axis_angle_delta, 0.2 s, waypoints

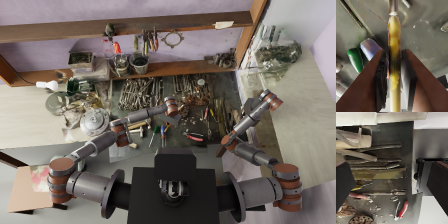R 461 -447 184, 1 1 -100, -100 0 -1, 72. L 463 25 101, 0 0 -100, -45 -89 0, 13. Camera -149 17 1300, 51 1 -86, 3 -100 0

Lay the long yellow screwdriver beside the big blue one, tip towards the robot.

right position: -0.1 -0.2 -0.1; rotation: -0.44 0.71 -0.55 0.2
left position: 0.2 0.2 -0.2; rotation: 0.47 -0.28 0.84 1.8; gripper: 0.0
